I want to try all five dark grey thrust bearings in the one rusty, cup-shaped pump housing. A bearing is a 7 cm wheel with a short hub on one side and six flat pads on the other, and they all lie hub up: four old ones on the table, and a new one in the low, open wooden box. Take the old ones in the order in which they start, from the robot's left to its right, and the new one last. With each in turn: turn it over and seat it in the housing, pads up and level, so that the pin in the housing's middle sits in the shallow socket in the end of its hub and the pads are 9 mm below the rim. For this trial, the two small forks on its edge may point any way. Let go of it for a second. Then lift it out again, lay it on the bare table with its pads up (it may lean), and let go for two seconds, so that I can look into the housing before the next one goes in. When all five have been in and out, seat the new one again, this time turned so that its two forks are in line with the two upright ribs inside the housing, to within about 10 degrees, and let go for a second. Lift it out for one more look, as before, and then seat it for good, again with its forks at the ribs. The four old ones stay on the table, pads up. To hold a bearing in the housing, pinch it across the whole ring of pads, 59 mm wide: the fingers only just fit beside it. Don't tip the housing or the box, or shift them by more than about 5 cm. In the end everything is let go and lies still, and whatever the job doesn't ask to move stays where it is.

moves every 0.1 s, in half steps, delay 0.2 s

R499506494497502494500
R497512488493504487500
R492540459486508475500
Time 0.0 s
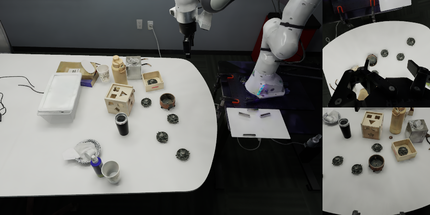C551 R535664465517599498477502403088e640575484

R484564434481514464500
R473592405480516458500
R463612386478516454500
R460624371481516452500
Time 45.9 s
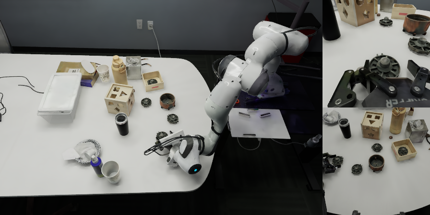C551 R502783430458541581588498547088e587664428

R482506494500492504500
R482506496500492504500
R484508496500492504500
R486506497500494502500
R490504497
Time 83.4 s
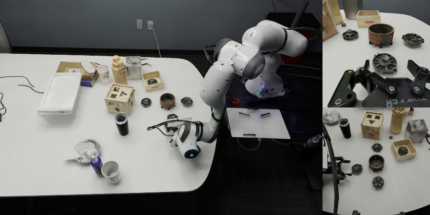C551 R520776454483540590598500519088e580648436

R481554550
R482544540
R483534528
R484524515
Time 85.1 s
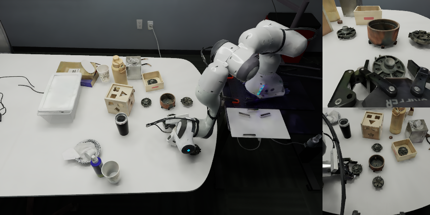C551 R517784463482541590598500520088e578652439

hold
hold
R502498500500500498460
R502498500500500498460
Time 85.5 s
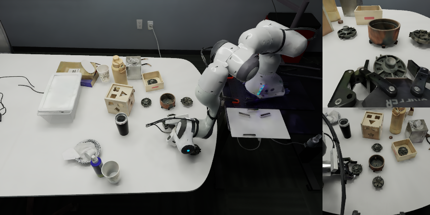C551 R517784463482541590598500520088e578652439

R502498500500500498460
R502498500500500498460
R502498500500500498460
R502498500500500498460
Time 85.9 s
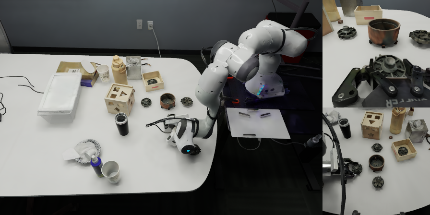C551 R517784463482541590598500520070e578652439

R502498500500500498460
hold
hold
hold
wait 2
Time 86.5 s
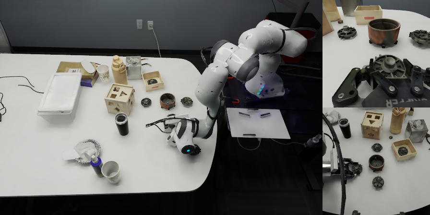C551 R517784463482541590598500520070e578652439

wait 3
R502484500497504510490
R500470500494508520490
R490446499485520549490
R482424500478530576490
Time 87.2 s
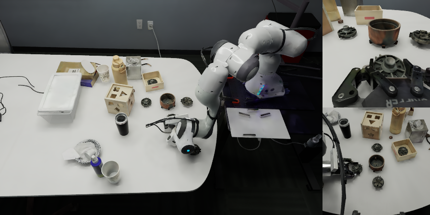C551 R517783463482541589598501519070e578651439

R468418503469542606490
R459420506464550623490
R451434505459556635490
R449450503456558638490
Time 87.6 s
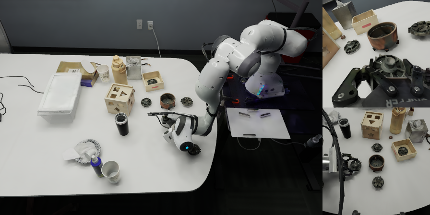C551 R512776462480544587590544499070e578646439

R448464501454562640490
R446476501452564638490
R442484498450566638490
R436488498448568638490
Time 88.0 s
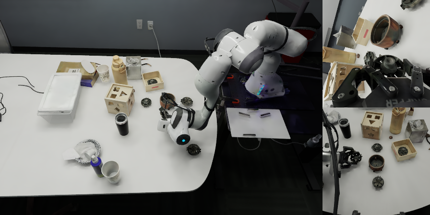C551 R503772463474548584537585462070e579641439

R430494495446568635490
R424500493444570635490
R427512491447568629490
R429520491448566623490
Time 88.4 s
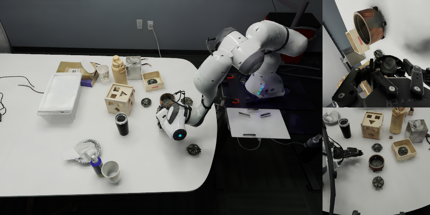C551 R494771463470552580463571440070e579641438

R439530490455556606490
R447534489461548591490
R459534488473534568490
R469530487481522550490e512554477
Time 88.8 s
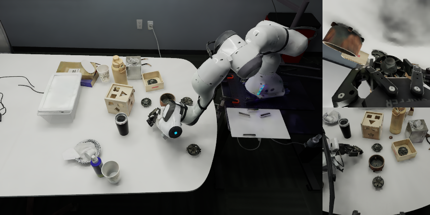C551 R487775463466555577418523448070e579646438

R475518487491512531490
R479506488496506520490
R481498488499502514490
R483492490501500510490
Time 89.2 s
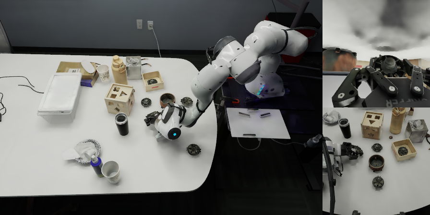C551 R485780463465555576411504455070e579651437

R485498492501498508490
R487504493501498508490
R489510493501498506490
R493512493
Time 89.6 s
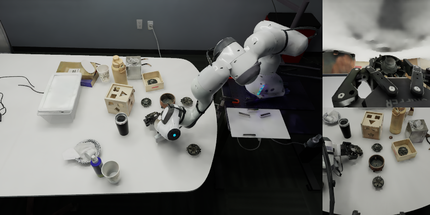C551 R484780463464554576410502456070e580652436

R490508495502500504518
R490502495501500506518
R490498495502500504518
R492498497500500504511
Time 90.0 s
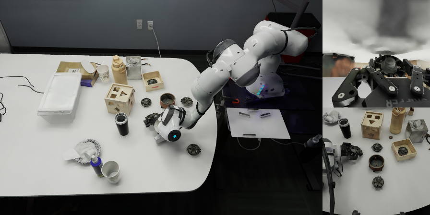C551 R484782462463554576411502455076e580654436

R496500496
hold
R500504498
R502504498
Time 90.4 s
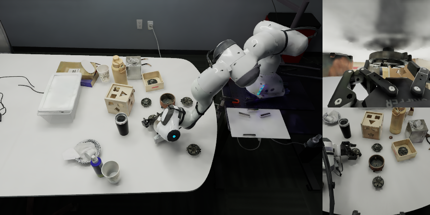C551 R483781462463553576410501455088e580655436

R500504500
hold
hold
hold
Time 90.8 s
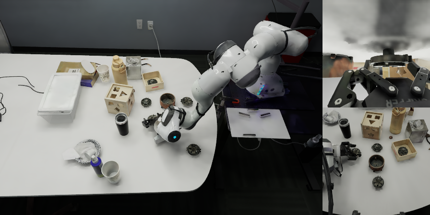C551 R483781462462553576410500455088e580655435

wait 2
R500492500492500497500
R502484500487500493500
R506470499468500483500
R512456499452502473500
R519450496433500461500
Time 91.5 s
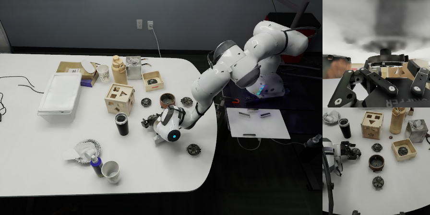C551 R481781461462557573411498455088e579652438

R527446491420500454500
R536452483412500451500
R541456476410498451500
R541464470412496453488
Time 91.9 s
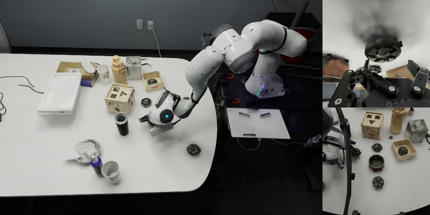C551 R480778460475584549410499457088e573640452

R540468466416492458488
R534474465427492465491
R529478467438492472500
R527482469456492478500
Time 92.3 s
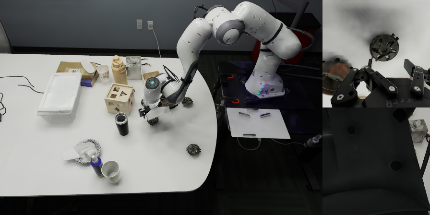C551 R483776459496599509409500458076e567631478

R523486468468492483500
R519490472481492488500
R512490477489494491500
R508490483495494493500
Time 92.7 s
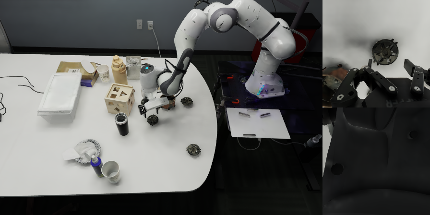C551 R485774457503599490409499458076e566632492

R505488486496494496500
R505486490498494496500
R505486492498494496500
R503488494
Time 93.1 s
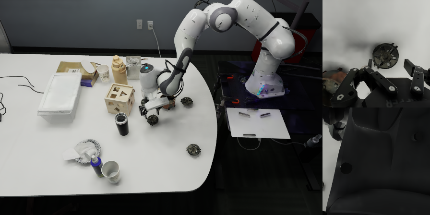C551 R486775455505599488410499457076e566633493

R502490498
R502494500
R502496502
hold
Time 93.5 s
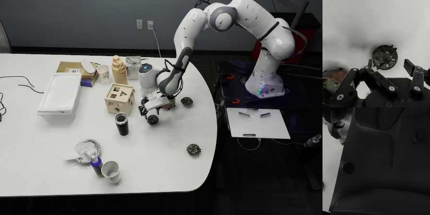C551 R486773454506599487411500455076e566633493

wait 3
R502502500504500502500
R504504500508500505500
R506514499513500507500
R508526499521500512500
R506534499521502514500
R506536499519502514500
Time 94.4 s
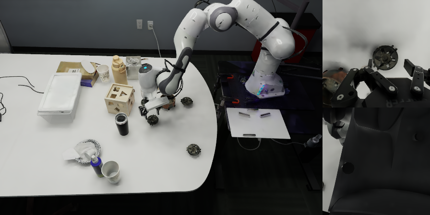C551 R487774454506599490411501455076e566633492

R504530500513502511500
R499524506509502509500
R495518508507502509500
R495516508505502509500
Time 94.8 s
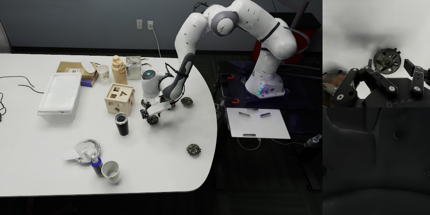C551 R488778453503600496411501455076e566633487

R496514504505502509500
R496512502503502506500
R496512500503502506500
R496512500503502506500
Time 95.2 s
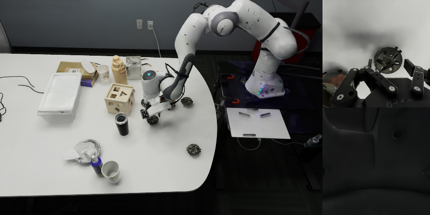C551 R488778454503600496411501455076e566633487

R498512500503500506500
R500508500
R500504500
hold
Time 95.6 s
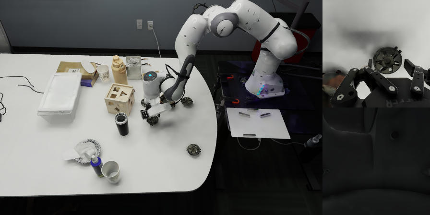C551 R487780454500600498411499455076e566634486

hold
hold
hold
hold
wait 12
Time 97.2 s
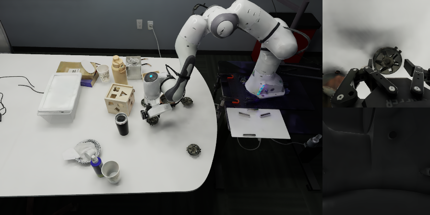C551 R487780454499600498411499455076e566634486

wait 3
R502500500500500498460
R502500500500500498460
R504500500500500498460
R504500500500500498460
R502500498500500500460
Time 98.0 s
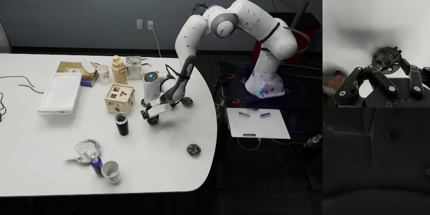C551 R487780454500600498411499455059e566634486

R502500498500500500460
R502500498500500500460
hold
hold
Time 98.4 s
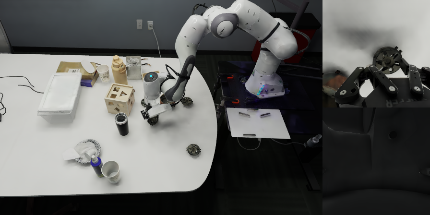C551 R487780454500600498411499455059e566633486

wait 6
R502482500
R504466500
R511422515500488500490
R517382532500476500490
R537366570502448500490
R556368602502426500490
R578400626502408500490
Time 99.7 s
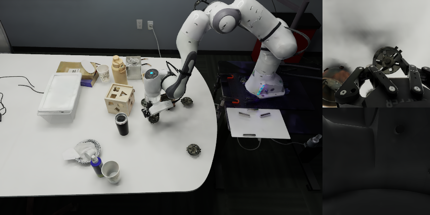C551 R489770456500600498416499446059e569626490

R591432638502398500490
R593464634500396500490
R586482621498398502490
R565500595496412504490
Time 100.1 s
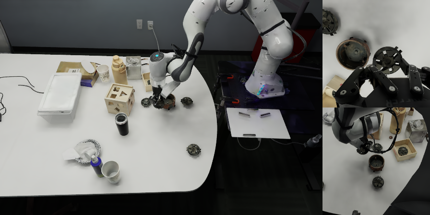C551 R500759476502600501450502413059e577613502

R547514575495426506490e526486545
R522520544495448506490e508500523
R502522520497468508490
R485512507499482508490
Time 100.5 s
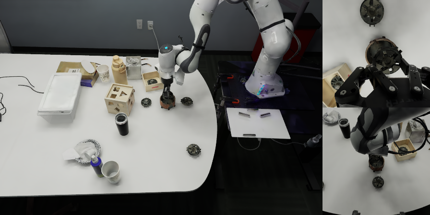C551 R511761489504600501485501401059e582609511

R476506502499490508490
R472502499499494508490
R470500501499496508490
R470500501499496508490
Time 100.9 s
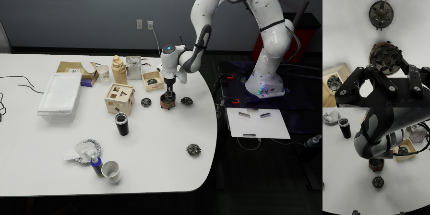C551 R514763490504600500494501400059e582610512

R472500503499498508490
R474502503499498506490
R480502504
R484502502
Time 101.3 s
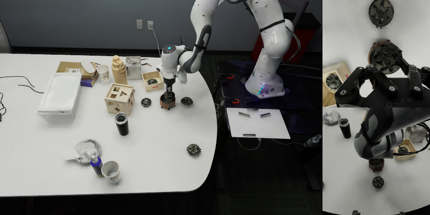C551 R513763490502600500496500400059e582610512

R490502499
R496504498
R500504498
hold
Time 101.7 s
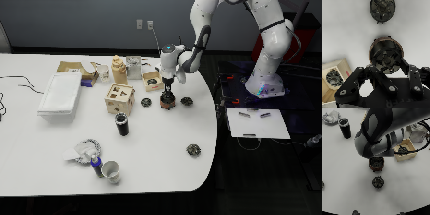C551 R511763491501600500496500400059e582610511

hold
hold
hold
hold
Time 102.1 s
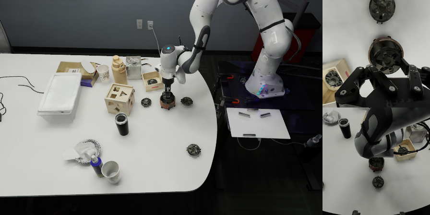C551 R511764491501600500496500400059e581611511

R500504500
R500510500
R500512500
R500518500
R498520498
R498520498
R498522498
R498522500
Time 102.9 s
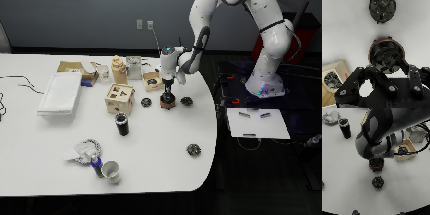C551 R511766491501600500496500400059e580612512

R498520500
R496514500
R496508500
R496504500
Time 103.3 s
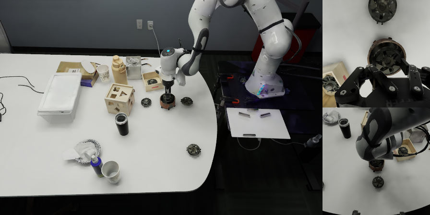C551 R511769491502600499496499400059e579614511

hold
R498508500
R498514500
R500514500
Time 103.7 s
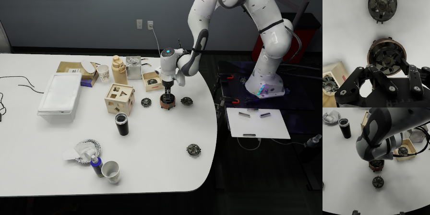C551 R511769491501600500496500400059e579615511

R500516500
R498516500
R498512500
R498508500
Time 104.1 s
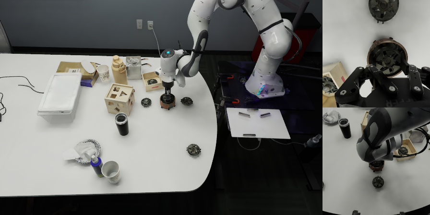C551 R511771491501600500497500400059e578616511

R498508498
R498508498
R500512498
R500514500
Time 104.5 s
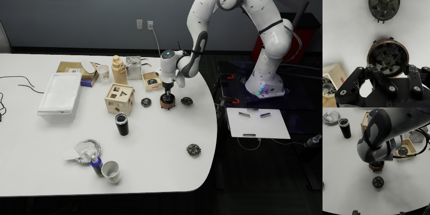C551 R511772491501600500497500400059e577617511

R500510500
R500506500
hold
hold
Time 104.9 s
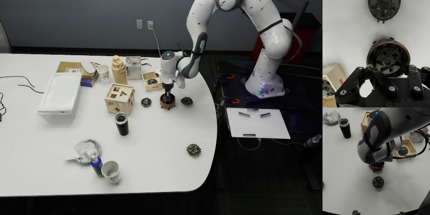C551 R511774491501600500497500400059e576618511

hold
hold
hold
hold
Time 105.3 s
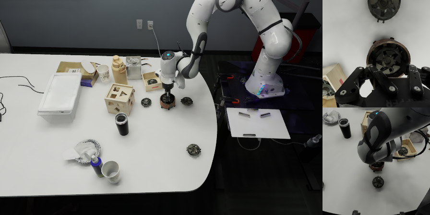C551 R511774491501600500496500400059e576618511

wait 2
R500502500
R500506500
R500508500
R500510500
R498510500
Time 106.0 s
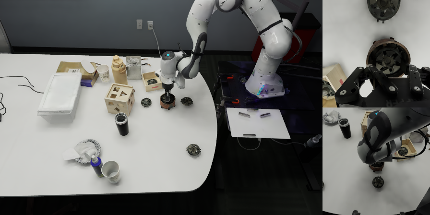C551 R511774491501600500496500400059e576618511

R498510500
R498510500
R498512500
R498512500
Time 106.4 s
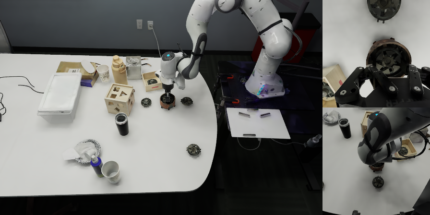C551 R511775491501600500496500400059e576619511

R498512500
R498512500
R498514500
R500500500
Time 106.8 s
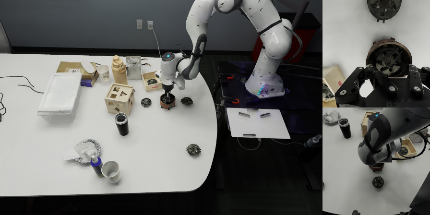C551 R511776491501600500496500400059e575620511

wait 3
R500500500500500500514
R500498500500500500512
R500498500500500500512
R500498500500500500506
R500498500500500500506
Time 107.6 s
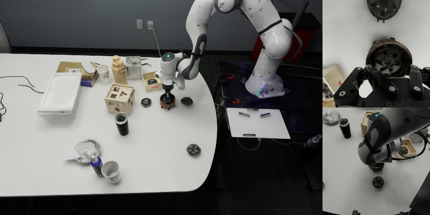C551 R511776491501600500496500400064e575620511

R502498500500500500506
R502498500500500500507
R502498500500500500506
R500498500500500500506
R502498500500500500506
R502498500500500500506
R502498500500500500506
R502498500500500500506
R502498500500500500507
R502500500500500500496
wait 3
R502502500500500498460
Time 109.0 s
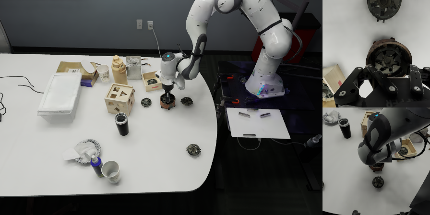C551 R511776491501600500496500400061e575620511

R504502500500500498460
R504502500500500498460
R504502500500500498460
R508486501500500498460
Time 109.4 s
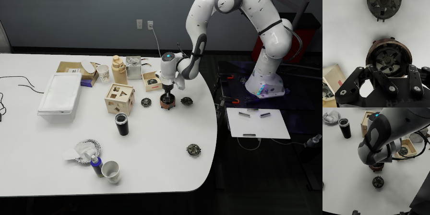C551 R510776491500600500496500400059e576619511

R512468499
R518424498
R522382496
R515388445500488498490
R508408396500478498490
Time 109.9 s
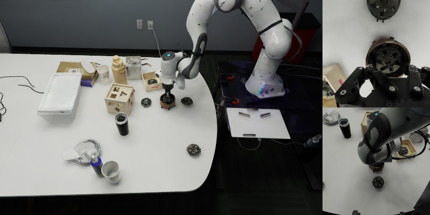C551 R511771490500600500496500400059e577616510

R501460351500468498490
R493502326500464496490
R486538332500464496490
R475562345500466498490
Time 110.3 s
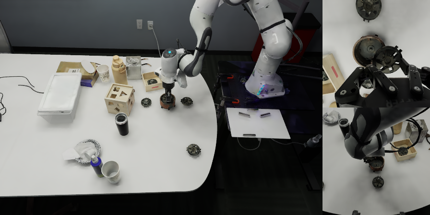C551 R511761472499600500508500400059e579611505

R467578384500474500490
R464588418500482500490e445590448
R466580458502490500490e455578463
R468568483
